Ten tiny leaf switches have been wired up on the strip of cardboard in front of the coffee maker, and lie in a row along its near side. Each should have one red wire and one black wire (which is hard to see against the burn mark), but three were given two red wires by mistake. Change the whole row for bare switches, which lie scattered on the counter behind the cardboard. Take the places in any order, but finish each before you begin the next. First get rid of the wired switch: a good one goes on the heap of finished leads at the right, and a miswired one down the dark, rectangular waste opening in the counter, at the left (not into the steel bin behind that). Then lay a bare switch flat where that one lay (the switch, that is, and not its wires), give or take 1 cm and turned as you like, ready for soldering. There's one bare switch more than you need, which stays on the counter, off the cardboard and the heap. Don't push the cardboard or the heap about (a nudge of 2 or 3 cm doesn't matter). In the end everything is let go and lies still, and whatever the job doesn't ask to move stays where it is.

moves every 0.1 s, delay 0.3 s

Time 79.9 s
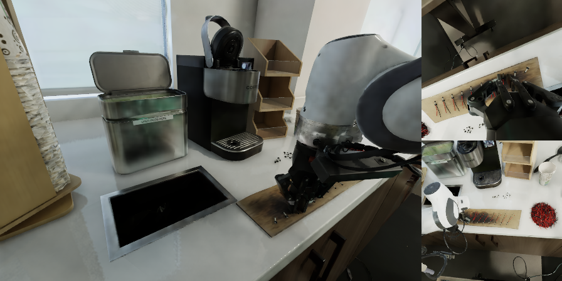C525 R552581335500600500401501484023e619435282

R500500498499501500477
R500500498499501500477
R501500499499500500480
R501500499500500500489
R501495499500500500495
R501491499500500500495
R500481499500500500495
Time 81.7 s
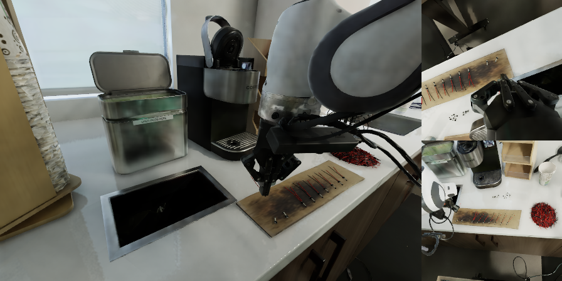C525 R525570337498600500401498484004e610439286

R432515517501502497495
R445518515502502497495
R465517512502501497495
R479515510502501497495
R490510507503501497495
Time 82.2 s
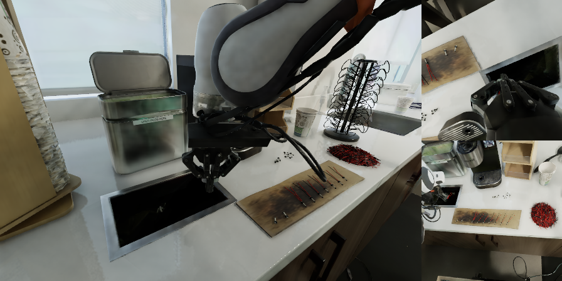C525 R496574341498600497401498484004e593450295

R496504506503502498495
R499500504503502498495
R500498503503502498495
R500498503503501498495
R501498503503501498495
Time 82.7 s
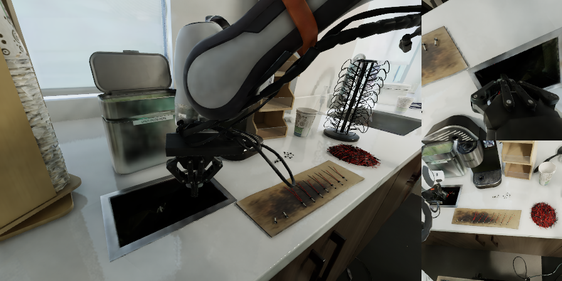C525 R491578342499600497401498484004e587456298

R501499502502501498495
R501499502
R501500502
R501500502
R501501502
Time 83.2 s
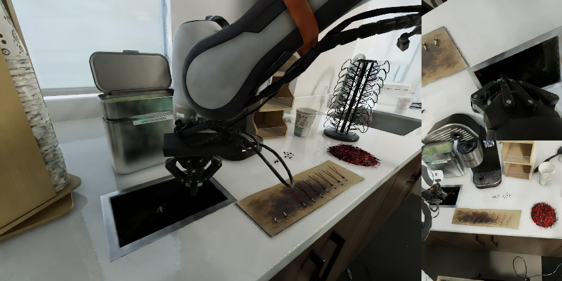C525 R491577342500600499401500485004e587456298

hold
hold
hold
hold
hold
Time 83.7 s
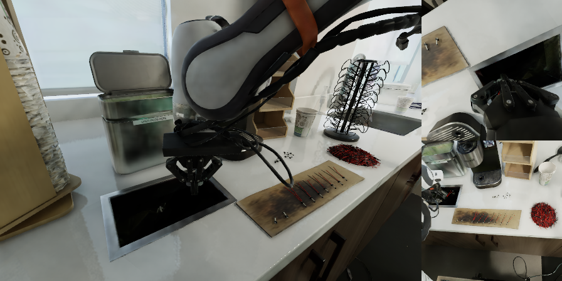C525 R491578343501600499401501485004e587456298

R500500500500500500518
R500499500500500500518
R500495500500500500518
R500491500500500500509
R508488502
R516486505
R534488511500499500507
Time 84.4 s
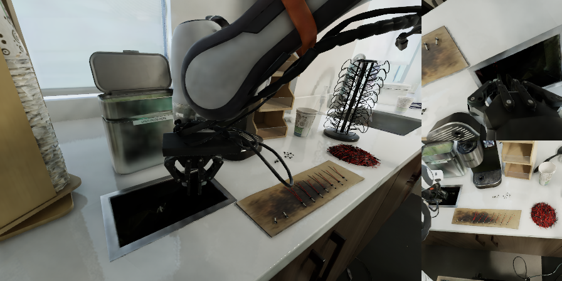C525 R491577343501600499401500485023e587456298

R550489515500499500507
R571492521500498501505
R584493525
R590493530500497503500
R591493532499498503500
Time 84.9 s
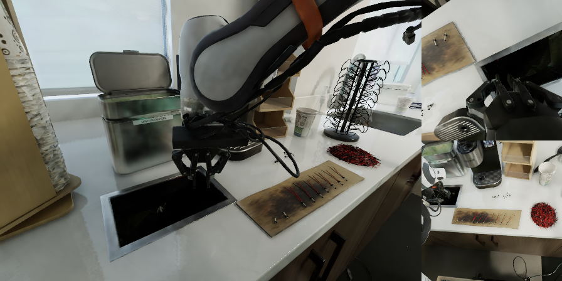C525 R500575349503600500401503486030e591453298

R586493537499498504500
R581493541500498505500
R574495548500497505500
R569496554500497505500
R561497558500497504500
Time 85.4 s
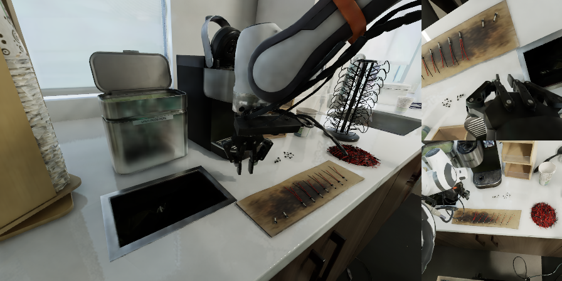C525 R531575367504600499401504485030e603446299

R555497561500498504500
R543500556501498504500
R533505550500498504500
R519513534499498503500
R509518522499498503500
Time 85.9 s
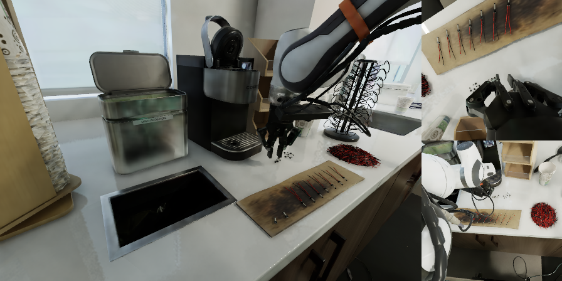C525 R557573390503600500401503484030e610446304

R501517511499498502500
R497514506499498503500
R496508504500498503500
R496504503500499503500
R496502503501499503500
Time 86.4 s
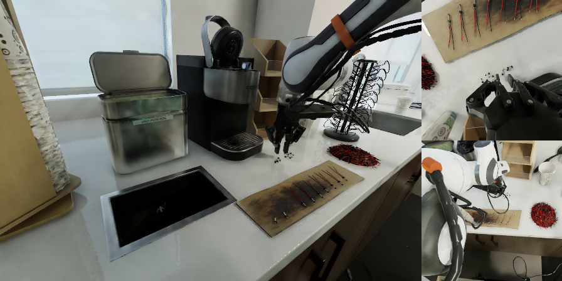C525 R564578398503600499401503483030e610449309

R497501503501499503500
R497501502501499503500
R497501502501499503500
R497501502501499503500
R498502501
hold
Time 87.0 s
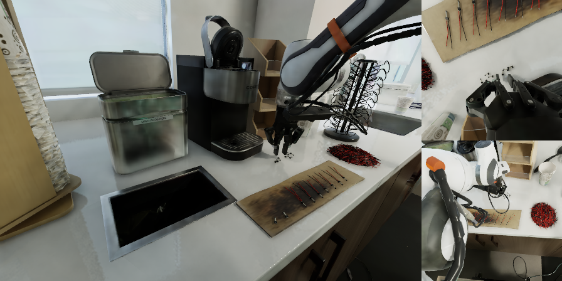C525 R563578399503600499402502483030e609450311

R500501499
R500501498
R500500497
R500500497
R500499497
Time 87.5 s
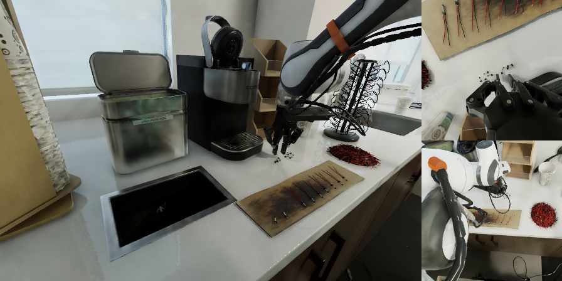C525 R562579400501600500402501482030e610450311

R501498498
R501498499
R501498499
R501498499
R501498499
R501498499
R501498499
R501498499
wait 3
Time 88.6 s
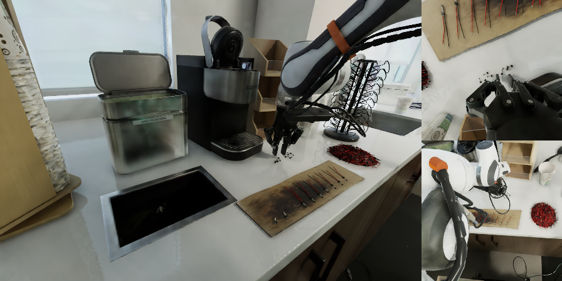C525 R562579399500600500402500482030e610450311

hold
hold
R500502501500500500489
R501504502500500500489
R501507502500500500492
R500509502
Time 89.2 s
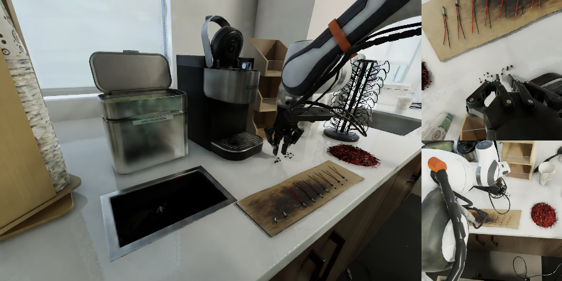C525 R563578399500600500402500482027e610449310

R499511502
R498512502
R498513503
R497511503
R497510504
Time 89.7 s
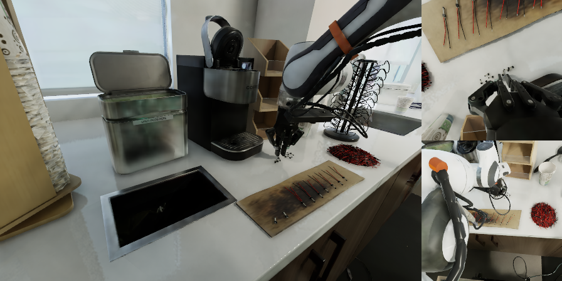C525 R563580398500600500402500482019e610449311

R497508504
R497507504
R497507504
R497507504
R497506504
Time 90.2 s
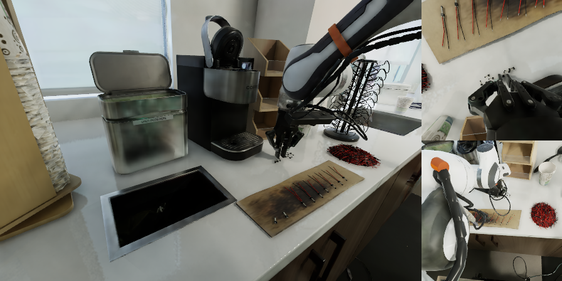C525 R564581398500600500402500482019e610450311

R497505504
R497502504
R498500504
R499500503
hold
hold
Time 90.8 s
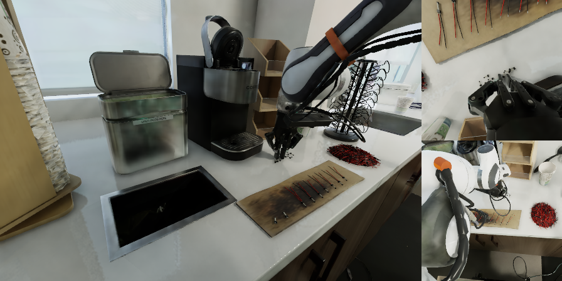C525 R563582399500600500402500482019e609451312

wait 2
R501500498
R501500498
R501500498
R501500498
R501500498
R501500498
R501500498
R501500498
R501500498499500500481
R501500498499500500481
R501500499499500500484
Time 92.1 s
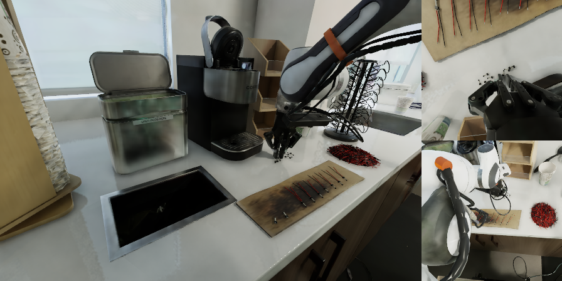C525 R563582400500600500402500482019e609451312

R501500500500500500493
R501495500500500500495
R500491500500500500495
R500481498500500500495
R499471496
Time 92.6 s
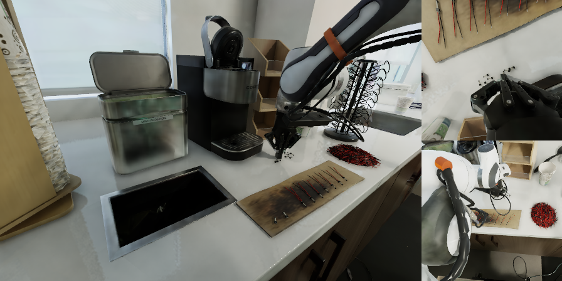C525 R563583399500600499402500482004e609451312

R496470484
R494472471
R491479448
R490486429
R489489413
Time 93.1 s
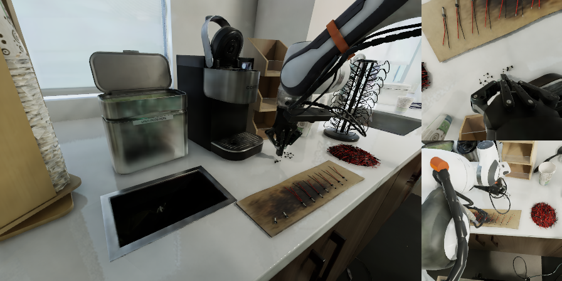C525 R562578398500600498402500482004e610449309

R489490407504502500495
R490490404505502500495
R492490404505502501495
R494491411505502501495
R495493420506502501495
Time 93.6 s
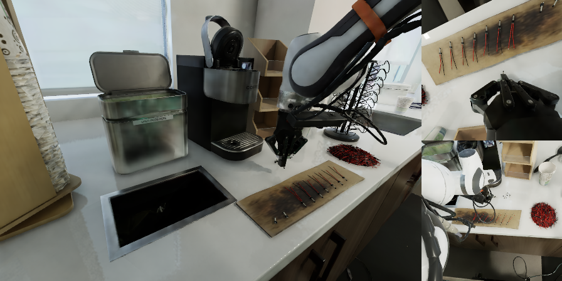C525 R555576370501600495402500481004e613442297

R498498437506502502495
R499503452505502502495
R501507471505502502495
R502508485505502502495
R501506495505502502495
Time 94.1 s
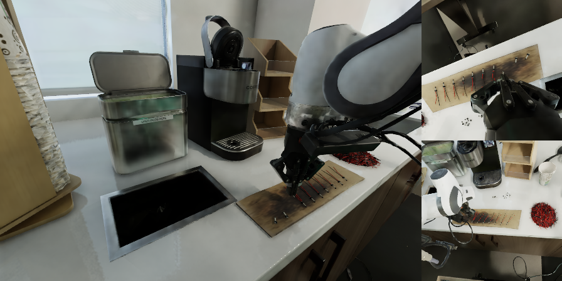C525 R551577340502600496402501480004e618436285

R500504499504502502495
R499502501504502502495
R498502501504502502495
R498502501504502502495
R498502501504502501495
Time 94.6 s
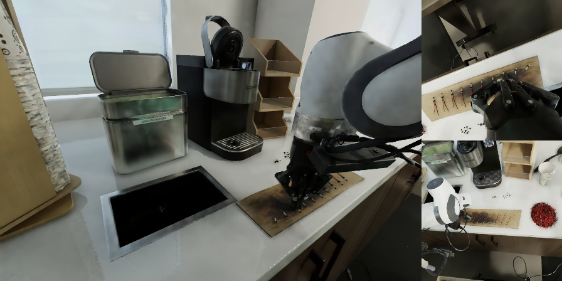C525 R552580336502600496402501481004e619436284

R497501501503501501495
R497501502503501501495
R497500502503501501495
R497500502503501501495
R497500501503501501495
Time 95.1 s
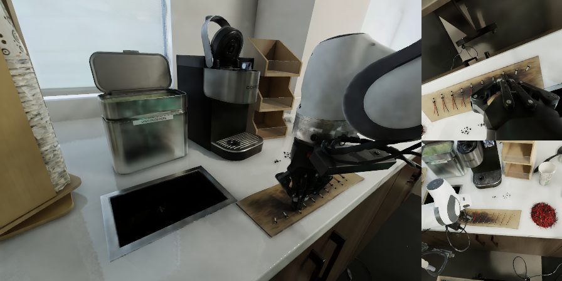C525 R552580336502600497402501481004e619436284

hold
hold
hold
hold
R501499501
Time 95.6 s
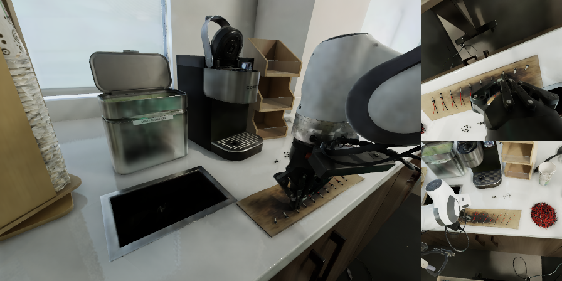C525 R551580336501600499402500482004e618436283

R501499501
hold
hold
hold
R500499500500500500518
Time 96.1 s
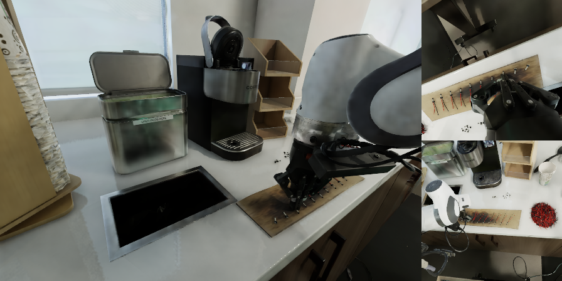C525 R552581337501600499402500482004e618436283

R500499500500500500518
R500494500500500500517
R500490500500500500509
R503485501
R505482502
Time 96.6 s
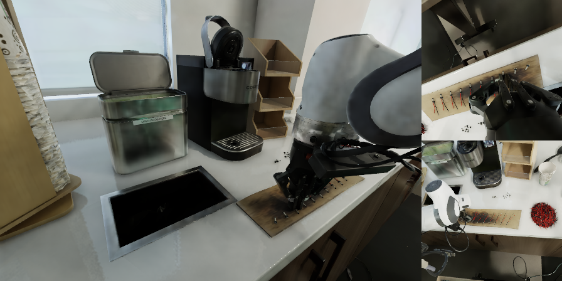C525 R552581337501600499402500482022e619436283

R516485505
R526490507
R527498506
R525504504
R517507501
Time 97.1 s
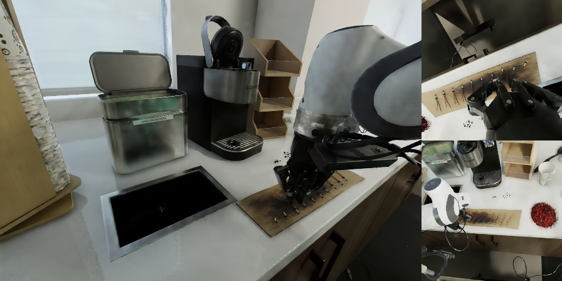C525 R553577339499600501401499483023e621435282

R510508500
R505507500
R503507502
R502506502
R502506503
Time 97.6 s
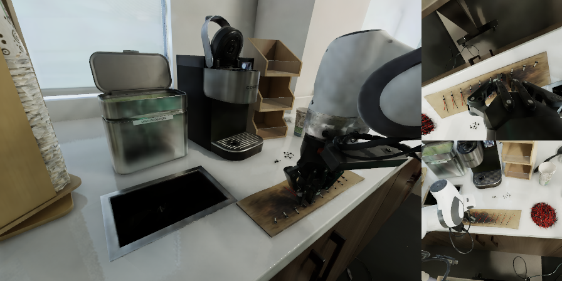C525 R558579339501600500401501484023e622435282

R502505503
R502505503
R502504503
R502504503
R501504503
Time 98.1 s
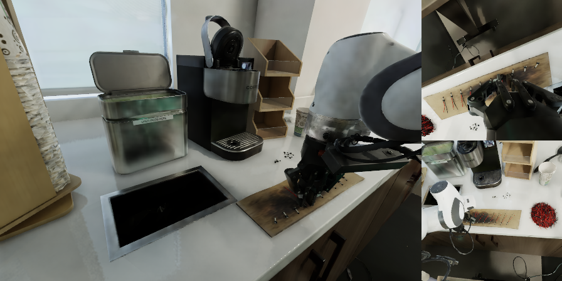C525 R559580339501600500401500484023e622435282

R500503502
hold
R498500500
R497499500
R497499500
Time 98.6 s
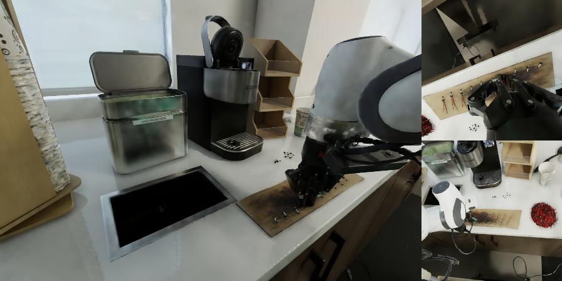C525 R560581340501600500402501482023e622435283

R498499500
hold
hold
hold
hold
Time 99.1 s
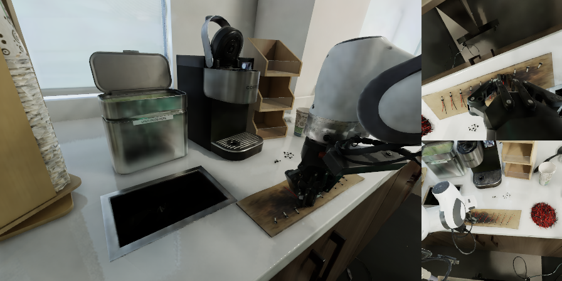C525 R559581340501600500402500481023e621435283

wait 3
R500500499500501500477
R500500499500501500477
R500500499500501500480
R500500499500501500489
R500495499500500500495
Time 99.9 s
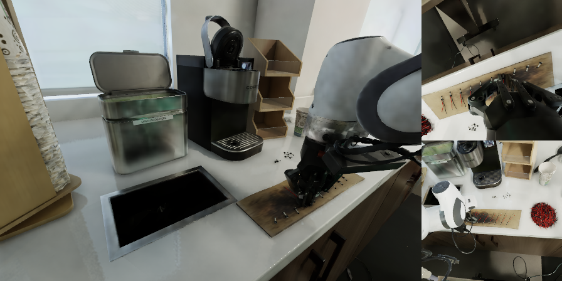C525 R559581340500600500402500482010e621435283

R500491499500500500495
R499481499500500500495
R498472498
R488472498
R479474498
R460482498
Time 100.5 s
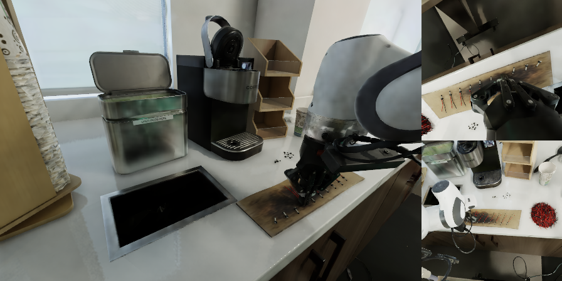C525 R558579341500600500402500482004e621435282

R445490498
R428496499
R416502501
R409505504
R406507507499501497495
